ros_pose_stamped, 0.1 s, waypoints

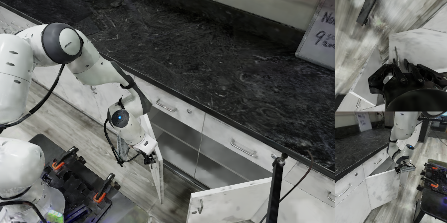R 436 -118 -244, 21 -21 -95, 76 64 3, 34. Camera 0 -492 790, 53 35 -77, 56 -83 0
pose: {position: {x: 0.4364, y: -0.1178, z: -0.2437}, orientation: {x: 0.418, y: 0.896, z: -0.051, w: 0.142}}
gripper: {position: 0.0338}

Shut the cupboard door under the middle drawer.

pose: {position: {x: 0.4948, y: -0.1644, z: -0.2504}, orientation: {x: 0.292, y: 0.933, z: -0.061, w: 0.201}}
gripper: {position: 0.0339}
